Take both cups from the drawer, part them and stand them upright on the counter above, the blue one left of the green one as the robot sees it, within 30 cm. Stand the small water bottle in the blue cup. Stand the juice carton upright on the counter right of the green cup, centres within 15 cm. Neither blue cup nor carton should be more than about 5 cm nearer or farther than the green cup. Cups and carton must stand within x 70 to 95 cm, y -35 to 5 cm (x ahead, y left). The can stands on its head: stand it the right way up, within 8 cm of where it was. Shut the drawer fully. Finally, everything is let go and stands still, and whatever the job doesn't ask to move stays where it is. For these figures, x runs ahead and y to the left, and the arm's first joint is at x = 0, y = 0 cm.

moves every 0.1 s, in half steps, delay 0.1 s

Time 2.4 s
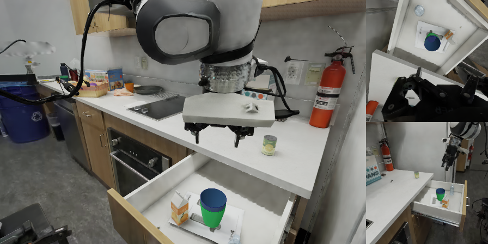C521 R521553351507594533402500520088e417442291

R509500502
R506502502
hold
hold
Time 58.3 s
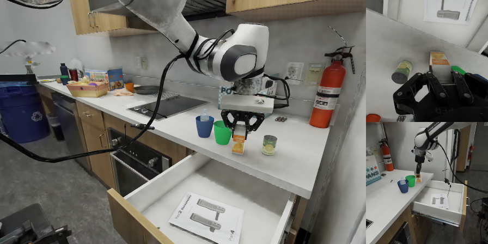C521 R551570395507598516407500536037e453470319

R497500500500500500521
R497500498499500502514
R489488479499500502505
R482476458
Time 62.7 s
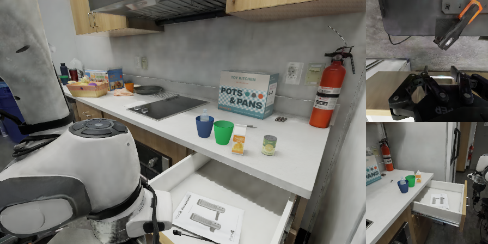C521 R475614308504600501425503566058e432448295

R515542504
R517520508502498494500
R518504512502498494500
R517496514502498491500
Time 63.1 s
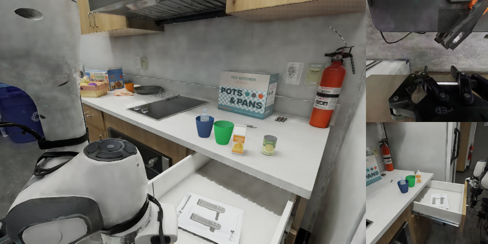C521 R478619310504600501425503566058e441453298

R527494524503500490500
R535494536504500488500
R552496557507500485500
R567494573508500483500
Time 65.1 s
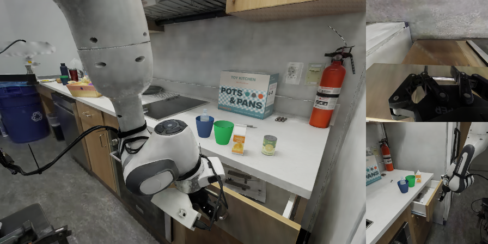C521 R520619358529594518427509568058e454469316

R585492580509502482500
R585492580508502483500
R565492559506502487500
R562490554504502488500
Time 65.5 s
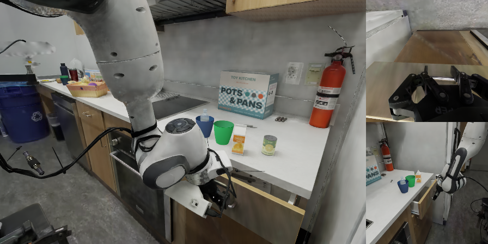C521 R528619368533592522428510569058e455474319

R556490549502502491500
R552490544501502493500
R544490532499502494500
R539490528
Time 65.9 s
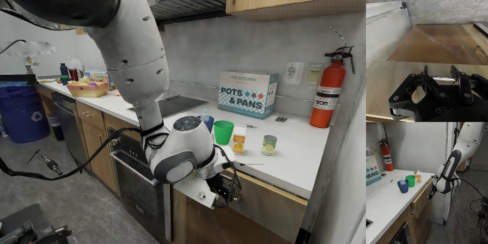C521 R534619375536591523428511569058e456478323

R536490526
R534490522
R532490520
R529490518
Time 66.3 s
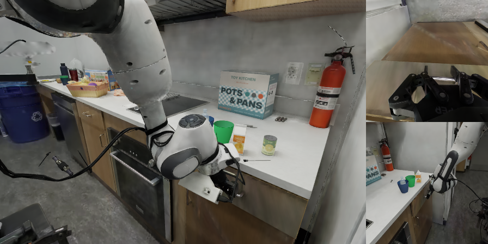C521 R538619378536591522428511569058e456480326

R528490517
R528490517
R528490517
R524490511
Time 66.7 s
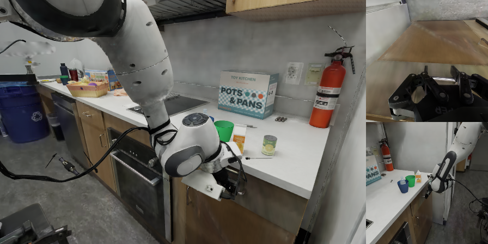C521 R540619381536591522428512569058e456481327

R519490508
R516490502
R514490501
R514490501
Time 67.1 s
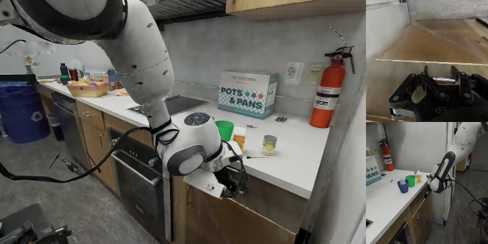C521 R541619382536591522428512569058e456482328

R514490501
R513490500
R513490500
R513490500
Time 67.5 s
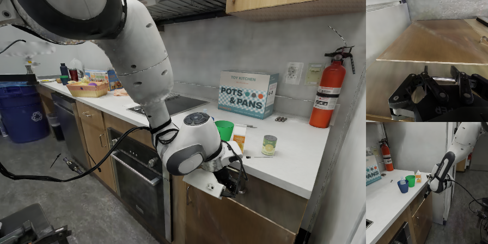C521 R541619382536591522429512569058e455482329

R513490500
R513490500
R513490500
R512490502
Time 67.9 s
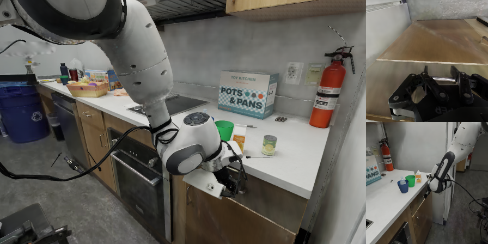C521 R541619382536591522429512569058e455482329

R512490502
R512490502
R497478485504506498506
R482466468504512501506
R464454451508524503505
R443442437508530506500
R429438431510540510500
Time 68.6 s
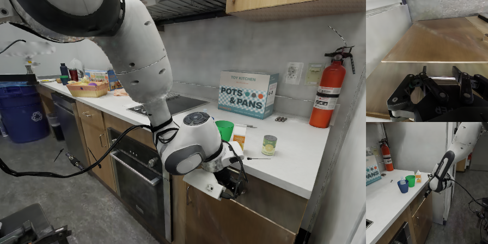C521 R542617379538590521434511574064e454480328

R419440428512548514500
R420452439512552517500
R424468448512554520500
R432482454511554521500
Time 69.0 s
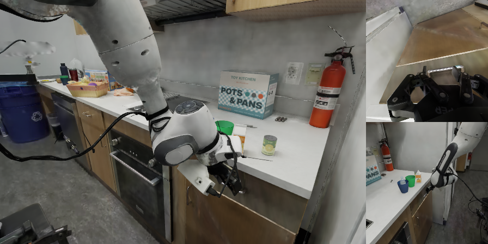C521 R540607373541589519452503588064e448472327

R438490459511554524500
R445492459511554524500
R451492459511554524500
R454492458511554524500
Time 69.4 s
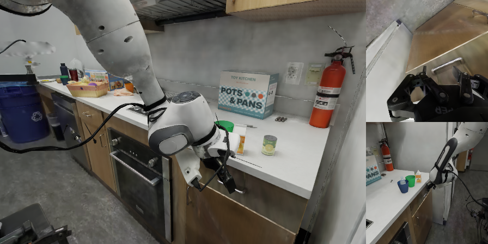C521 R538602372540590515480492598064e440468331

R458492459513556523500
R460492461514556524500
R463492460514556524500
R467492458516556525500
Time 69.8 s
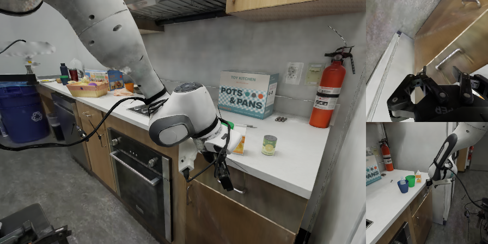C521 R538598370539591513504485599064e435467333

R471490459517556524500
R475488457519554525500
R476488456519554525500
R481484457520554529500
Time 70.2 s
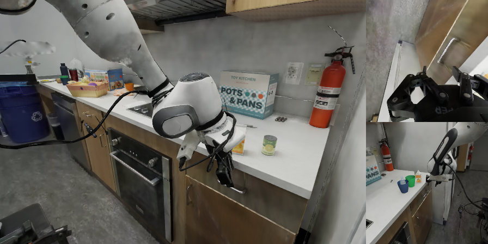C521 R540592368536592512530476592064e432465333

R484480456522552530500
R492476458527548534500
R498472458530546536500
R507470459534542537500
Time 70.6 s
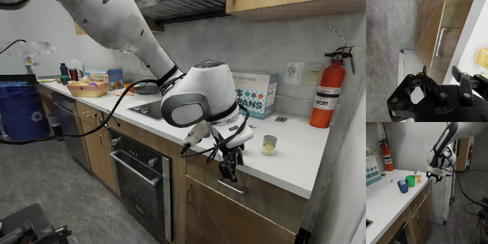C521 R544585366530594517555468577064e432462330

R515468461539538538500
R518474468541534538500
R517482475543532536500
R511492486544532535500
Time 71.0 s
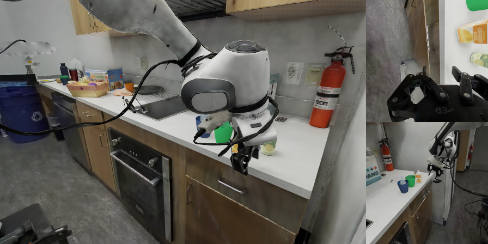C521 R552576363523592532571462559064e437461324

R507502495544530535500
R503508500545530533500
R503514500544530532500
R503520500543530529500
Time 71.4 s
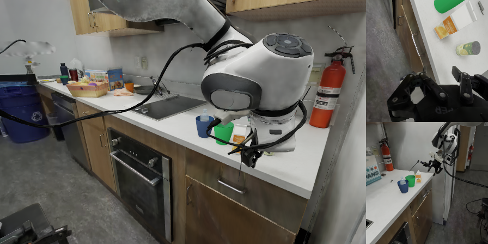C521 R558571364519584550583458538064e442461319

R503526500543530529500
R503530502543530529500
R502530504543528529500
R502530504544528528500
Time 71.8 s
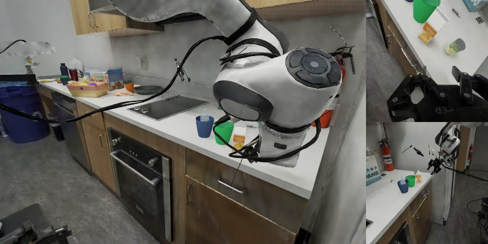C521 R562569367521573565590460515064e446463316

R501530506544528528500
R499532507546528526500
R499532507546526526500
R500532510547526524500
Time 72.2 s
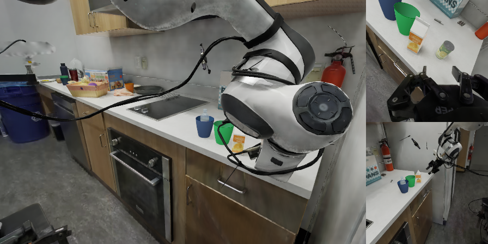C521 R566569370526560576594465495064e450465315

R500534510548524523500
R500534513548524523500
R499536514548524523500
R497536513547522522500
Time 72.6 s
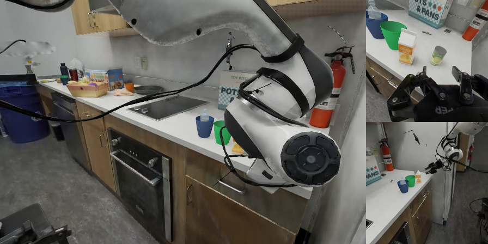C521 R570569374534539585593477473064e455469313

R496536512544518519500
R493536509538514517500
R487534500524508514500
R487532500523508513500
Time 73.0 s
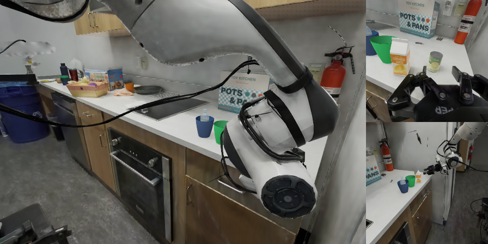C521 R572571377540525588591487462064e459473313

R486528502523508513500
R486528504526508513500
R485534503527508514500
R483536499520506513500
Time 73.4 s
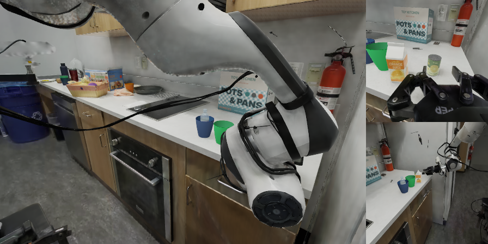C521 R573570379544517588590492457064e460475312

R482534494514504511500
R479530491510502510500
R477526490507500511500
R477526490505500509500
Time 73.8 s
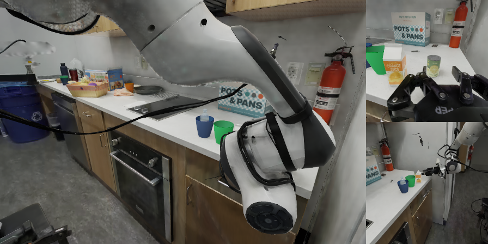C521 R574571380546512588589495454064e462477312

R476528489504500511500
R476526489503498510500
R479518491502498507500
R484508495
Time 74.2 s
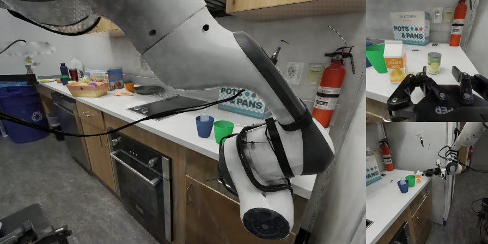C521 R573574379546512588589498454064e463478311

R488502498
R492498501
R495494503
R496494502
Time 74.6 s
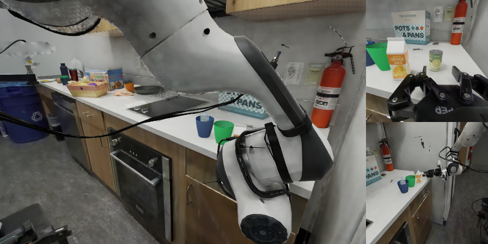C521 R571575379545512588589499455064e463478311

R499494502
R500494500
R498496499
hold
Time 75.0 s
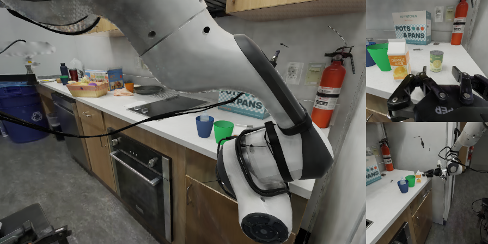C521 R571574379545512589589499455064e463478311

hold
hold
hold
hold
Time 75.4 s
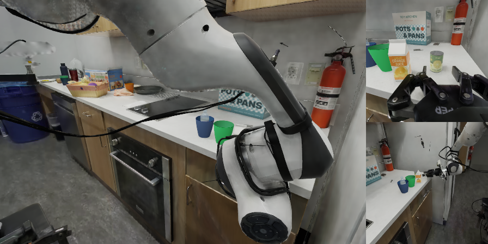C521 R571574379545512589589500455064e463477311

hold
R511504519
R520506536
R530508552
R537512560499500502500
R540518559
R536522544
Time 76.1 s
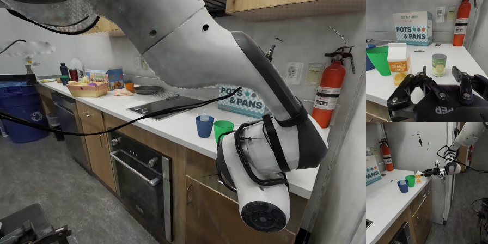C521 R572573384544512589590500456064e463478312

R534526537
R535524530500502500500
R533522529
R532520530
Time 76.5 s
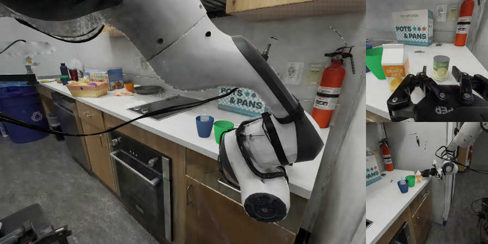C521 R574574389543513589590500457064e464481314

R530520529
R529520531
R529520531
R526520525
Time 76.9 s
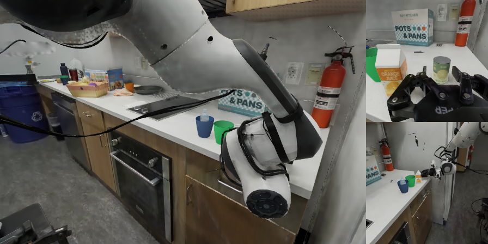C521 R576574392543513590590500457064e465483315

R525518520
R522516515
R521516512
R520516511
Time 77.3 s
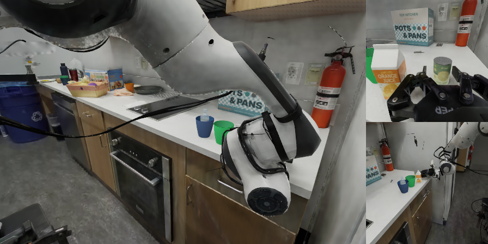C521 R576575393542513590590500457064e465484315

R520516511
R517514511
R511510509
R506506505
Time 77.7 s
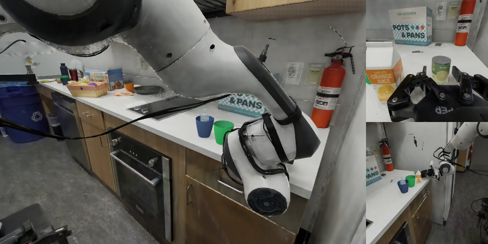C521 R578577394544513589590500456064e466486316

hold
R501496498
R500496497
R498496496
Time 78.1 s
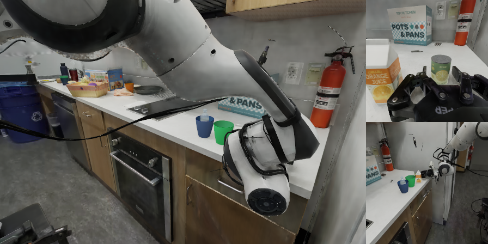C521 R579577395544513589590500456064e466487317

R498496496
R498498496
R498498496
R498498496
R498498496
R498498496
R498496496500498500460
R498496496500498500460
R497496498500498500460
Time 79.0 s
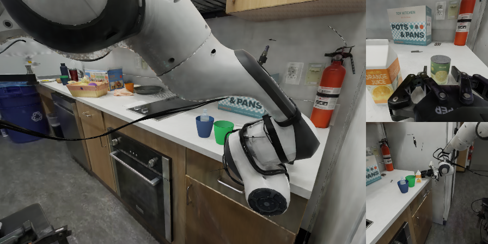C521 R579577394544513589590500455057e466487316

R496496499500498500460
R494496501500498500460
R494498501500498500460
R489472494501498498460
